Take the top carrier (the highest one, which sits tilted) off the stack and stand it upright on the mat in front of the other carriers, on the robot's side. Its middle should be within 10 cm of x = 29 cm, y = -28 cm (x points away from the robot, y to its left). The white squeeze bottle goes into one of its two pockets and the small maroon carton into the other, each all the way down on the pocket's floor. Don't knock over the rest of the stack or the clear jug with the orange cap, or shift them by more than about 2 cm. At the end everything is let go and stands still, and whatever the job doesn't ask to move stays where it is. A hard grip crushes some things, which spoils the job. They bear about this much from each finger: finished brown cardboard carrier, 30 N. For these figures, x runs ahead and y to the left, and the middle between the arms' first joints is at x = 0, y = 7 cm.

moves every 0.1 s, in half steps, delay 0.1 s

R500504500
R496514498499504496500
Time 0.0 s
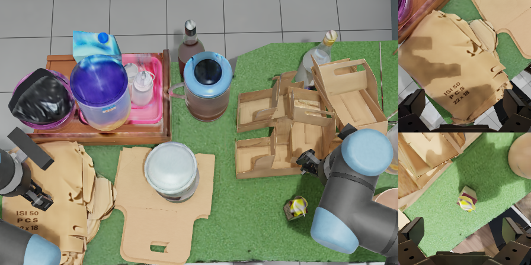C575 R567766292499600499576500435085 L413762289500600504575503433085

R492530496500510490500
R484546492499516483500
R481558489501520479500
R476566485503524478500
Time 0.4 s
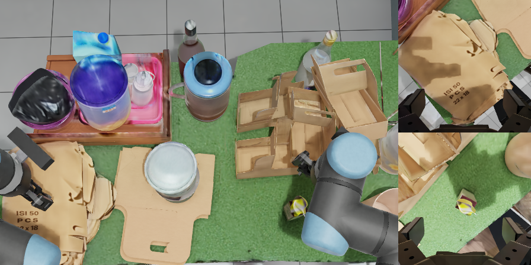C575 R565772291508600499570494429085 L413762289500600504575503433085

R477572483506526475500
R474572479511528474500
R475570477515528473500
R473568475518528474500
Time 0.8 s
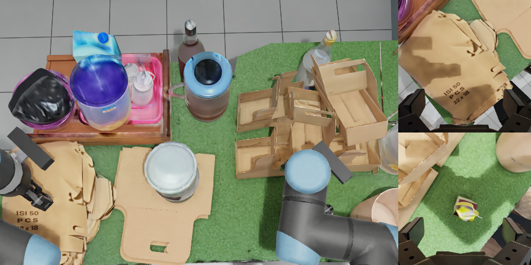C575 R561784288524597503556489418085 L413762289500600504575503433085

R477562473522526476500
R478556471523524480500
R483548471522520483500
R486538475520518487500
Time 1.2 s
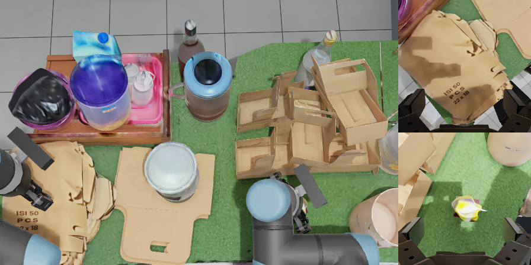C575 R556794284538592512541495409085 L413762289500600504575503433085

R490528480516514491500
R495520486509508496500
R496512491
R500506493
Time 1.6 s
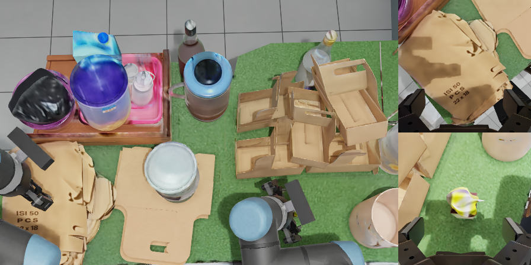C575 R555797282542589517535501406085 L413762289500600504575503433085

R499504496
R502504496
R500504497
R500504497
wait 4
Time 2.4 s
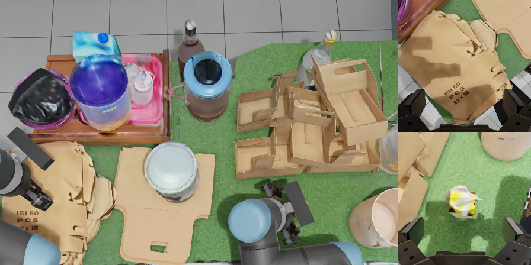C575 R555798281542589516535500406085 L413762289500600504575503433085

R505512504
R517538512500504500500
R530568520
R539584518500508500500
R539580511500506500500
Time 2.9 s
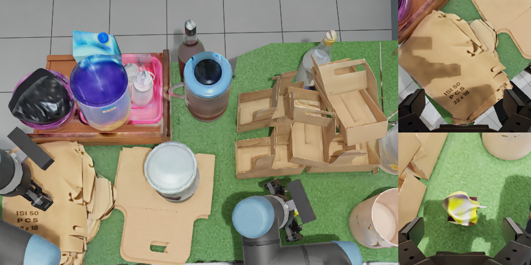C575 R559807284543589515533500406085 L413762289500600504575503433085

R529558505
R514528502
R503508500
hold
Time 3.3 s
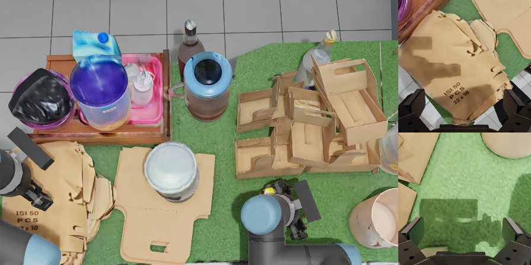C575 R563814285543589514531500405085 L413762289500600504575503433085

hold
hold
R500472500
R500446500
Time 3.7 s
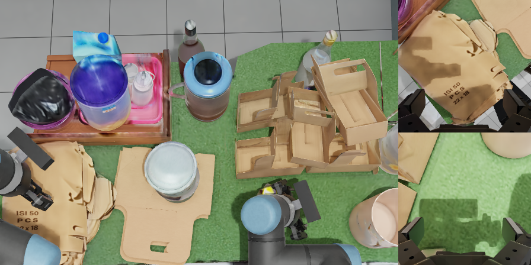C575 R563814284543589514531500405085 L413762289500600504575503433085

R486414498502500499480
R470406497502498499480
R441410492502492496480
R421424490504488495495
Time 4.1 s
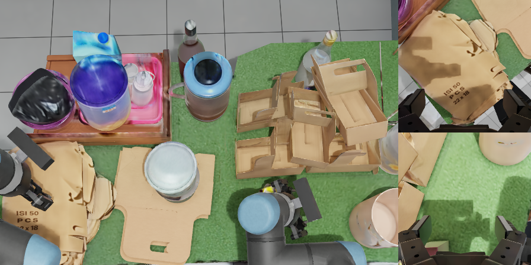C575 R558798283544589515533500405065 L413762289500600504575503433085

R406434486504486492500
R406434486505488494500
R417442488504488495500
R430450491504490495500
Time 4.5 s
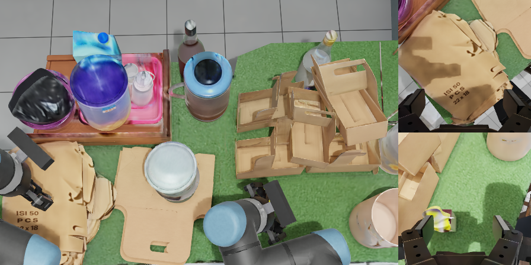C575 R542787280546586520540500409065 L413762289500600504575503433085

R461472495502494496500
R484486499
hold
hold
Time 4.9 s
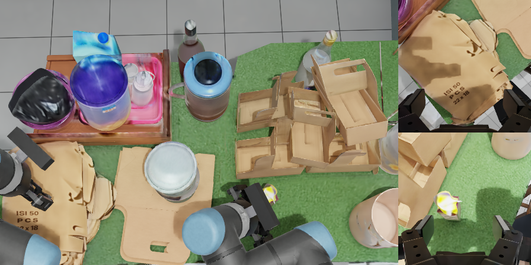C575 R537784280547585522543500410065 L413762289500600504575503433085

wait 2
R500506507
R503530520
R508564537
R516592548
R524608547
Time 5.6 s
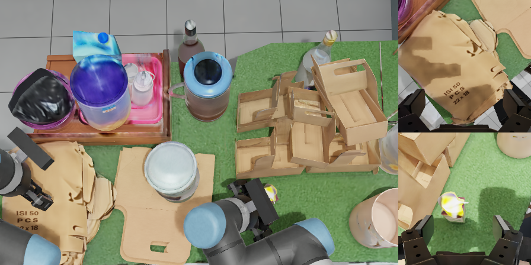C575 R538793285547585523543501410065 L413762289500600504575503433085

R529612541
R532604528
R529584518
R520554507
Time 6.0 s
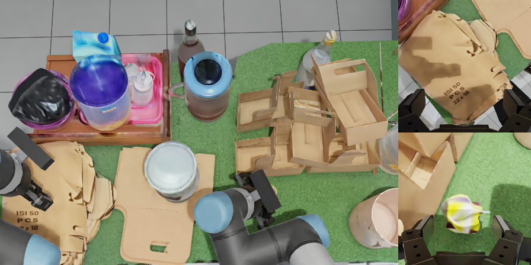C575 R543811292547585523543501410065 L413762289500600504575503433085

R508526501
R503510498
R500504497
R500504497
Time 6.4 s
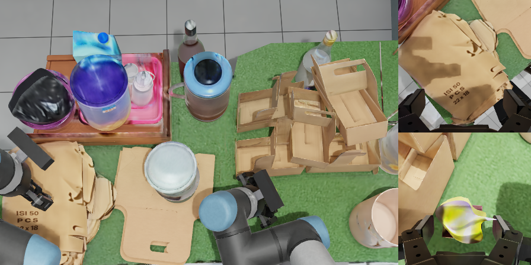C575 R545814292547585523543500410065 L413762289500600504575503433085

R500504497
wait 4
R500502500500502500460
R501504502500502500460
R500502503500502500460
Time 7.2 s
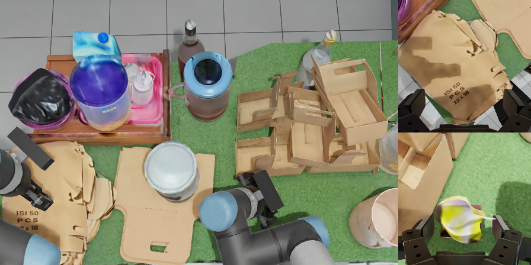C575 R545815292547585522542500409049 L413762289500600504575503433085

R500498503500500500460
R498496501500500500462
R501494502500500500462
R491476494500502500462
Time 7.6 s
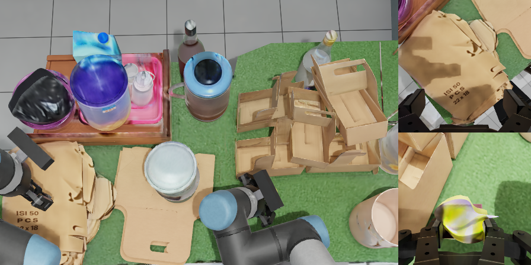C575 R545815292547586521542500409038 L413762289500600504575503433085

R479456486
R454440470501514502490
R441440459503524500490
R451456469503522500490
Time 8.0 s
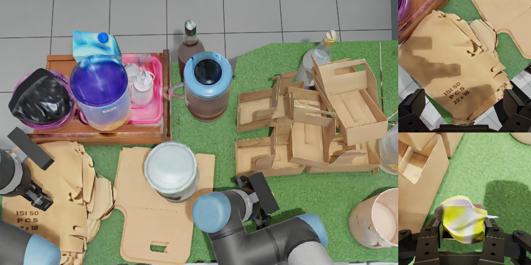C575 R538807287548586517535499406038 L413762289500600504575503433085

R473474485503512500490
R490488497
R490488497
R492490499503502500490
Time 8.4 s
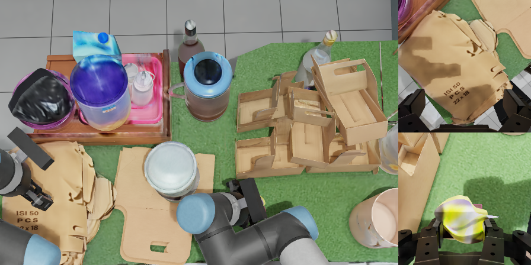C575 R535804284549586515530499405037 L413762289500600504575503433085

R492490499
R492490499503504500490
R493490498
R494490499
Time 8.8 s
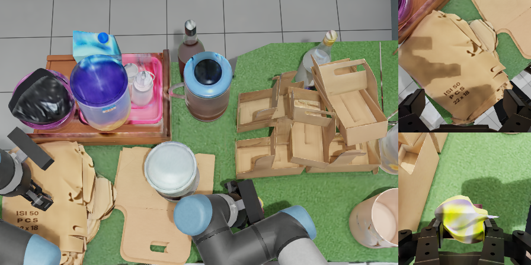C575 R534804283550586514528500404037 L413762289500600504575503433085

R494492499500502500490
R493492500
R493492500
R494492499501502502490
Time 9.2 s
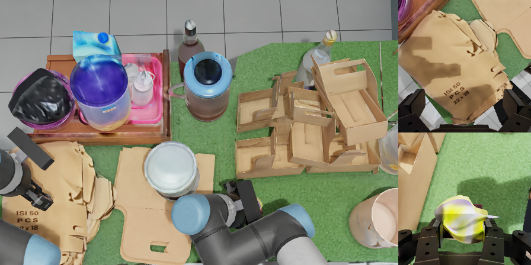C575 R533803283550585513527499404037 L413762289500600504575503433085

R494492499
R494492499
R494492502503502500490
R494492499
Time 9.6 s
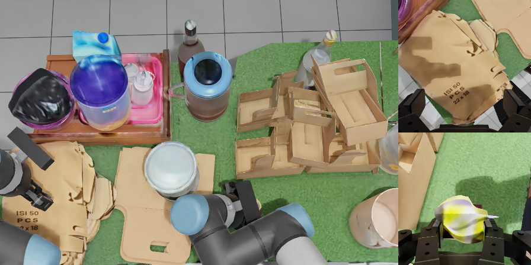C575 R533803282550586513526499403037 L413762289500600504575503433085

R494492499
R496492501
R497494502
R497494502
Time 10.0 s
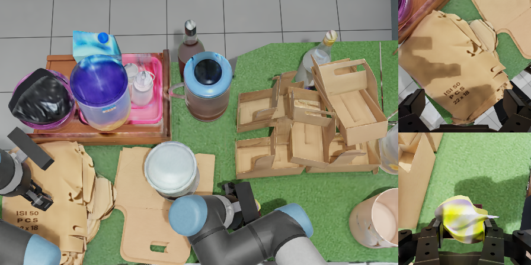C575 R532802282550586513525500403037 L413762289500600504575503433085

R497496502
R498496501
R500496503
hold
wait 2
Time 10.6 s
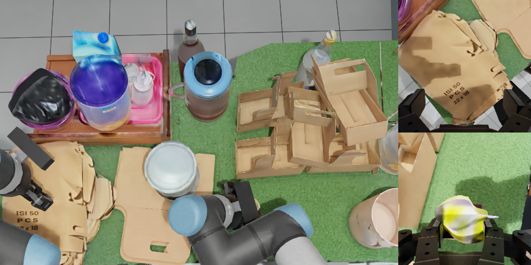C575 R532802282550586513525500403037 L413762289500600504575503433085

hold
R491504494500504500490
R468518482498512501490
R442536464500520503490
R421550447500526503490
R420554438500528500490
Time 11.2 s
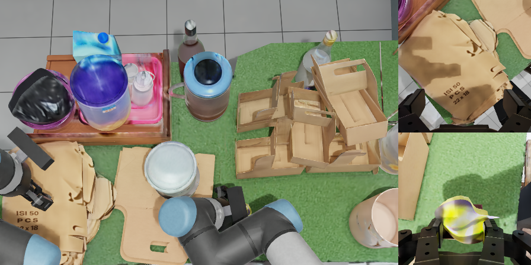C575 R523807277550586508515501401037 L413762289500600504575503433085

R431546439499526498490
R455532454499518496490
R479516476499510498490
R494506492
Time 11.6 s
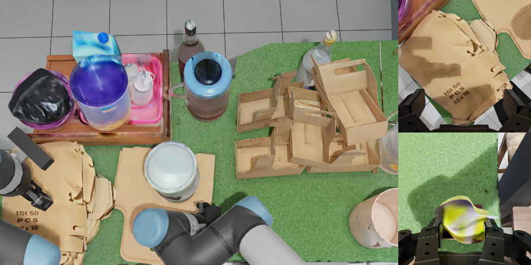C575 R514813268552585502503500400038 L413762289500600504575503433085

hold
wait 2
R500508500
R500514500
R500514500
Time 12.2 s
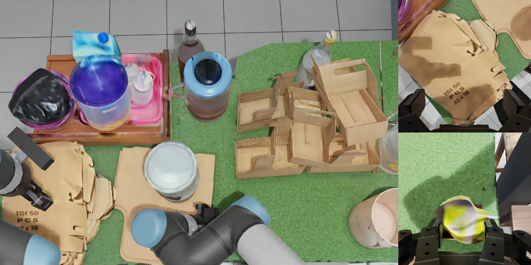C575 R514814269551586501502500400038 L413762289500600504575503433085

R502508499
R502504499500500500527
R500504497500500500527
R500504497500500500527
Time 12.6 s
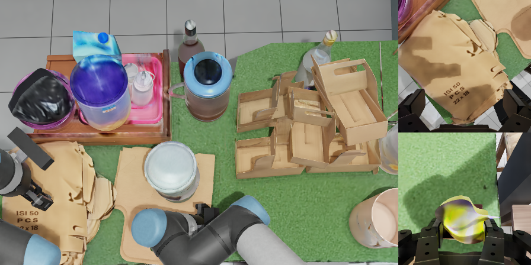C575 R514814269551586501502500400044 L413762289500600504575503433085

R502502499499500498521
R502502499499500498508
hold
hold
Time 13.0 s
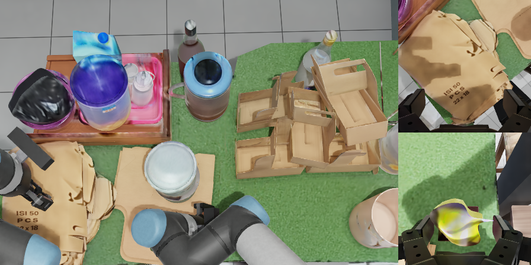C575 R514815268552586501502500400064 L413762289500600504575503433085

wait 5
R483472501
R467444500
R459408506507496502500
R466394511511494504500
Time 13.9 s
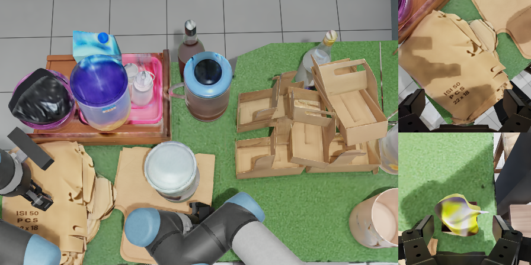C575 R510807268552585501502500400064 L413762289500600504575503433085

R501394527525488506500
R535406539533486507500
R559416548540482510476
R561418547540482510476
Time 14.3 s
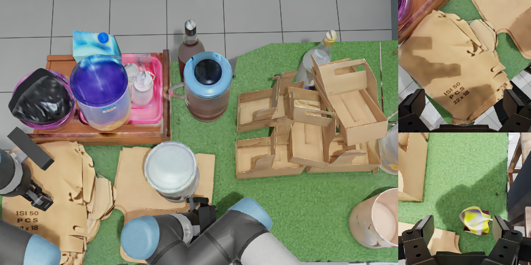C575 R513790274548585521511518402064 L413762289500600504575503433085

R561420547539482508476
R561422544539482508491
R561422547539482508500
R562422545539482508500
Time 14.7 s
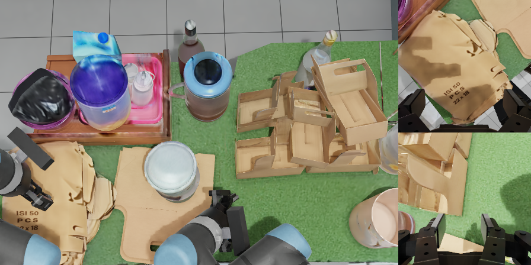C575 R524776283539579546520542411040 L413762289500600504575503433085

R566422553539482508500
R568422556539482508500
R571420564539482508500
R573420565539482508500
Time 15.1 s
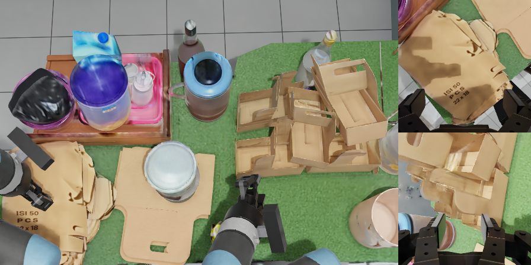C575 R536762293529567568526563427040 L413762289500600504575503433085

R576422570536482508500
R575424571536482508500
R574424574533484507500
R573424575536484508500
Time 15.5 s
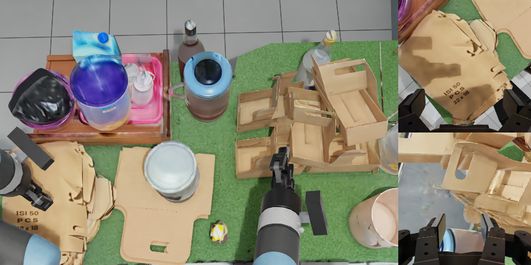C575 R549748306517551584530579446040 L413762289500600504575503433085

R574426574535484506500
R574426574536484508500
R574426574535484506500
R574426574533484507500
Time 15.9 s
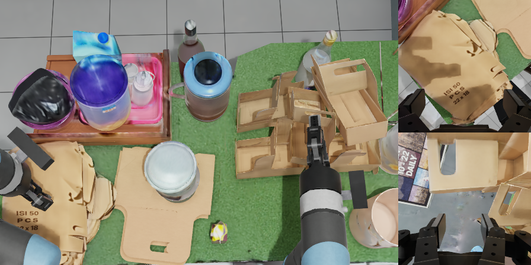C575 R563735320506532595530590468040 L413762289500600504575503433085

R565432566529484505500
R558440559526486505500
R534464534517492502500
R517484515508498501500
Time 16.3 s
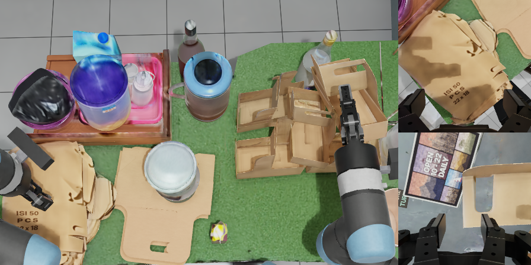C575 R573725331497515599529595486040 L413762289500600504575503433085

R499496498
hold
hold
hold
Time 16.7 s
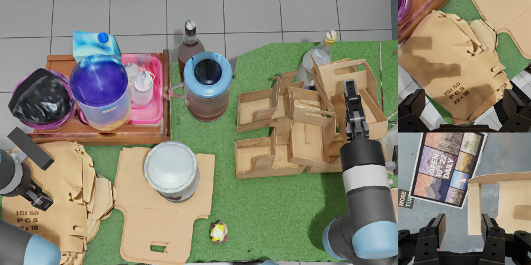C575 R573724330497515599529595487040 L413762289500600504575503433085

hold
R503500510
R509504538
R514514575497498500500
R512526601
R505534602
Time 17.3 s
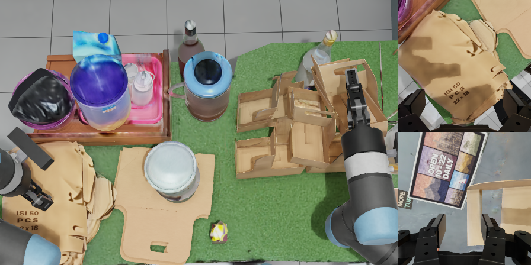C575 R575726341496516599529595486040 L413762289500600504575503433085

R500530576
R499514538
R501502512
R500498503
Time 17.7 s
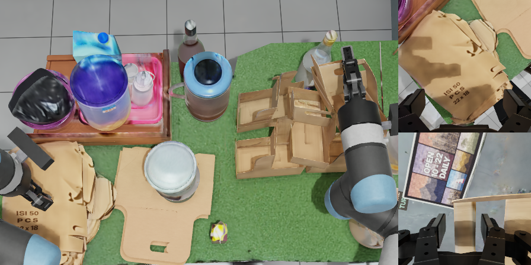C575 R575730351496516599529595486040 L413762289500600504575503433085

hold
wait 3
R501502504498498494483
R500504507499498488483
R500502507499498486484
